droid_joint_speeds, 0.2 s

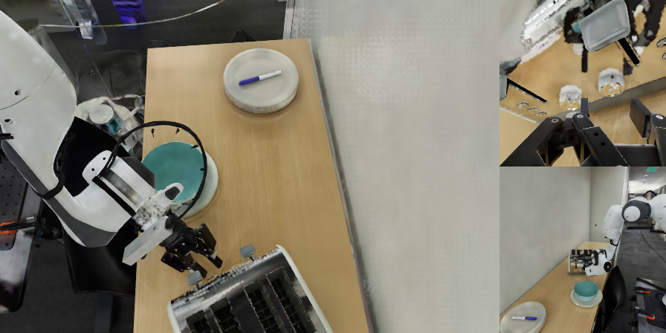R joints 0 46 -15 -114 -145 145 41, 619 -236 54, 64 -56 -52, -74 -28 -61, 48. Camera 701 -424 926, 3 45 -89, 100 -6 0

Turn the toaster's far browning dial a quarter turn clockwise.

[0.24, 0.06, -0.23, 0.19, 0.93, 0.42, -1.24, 0.45]
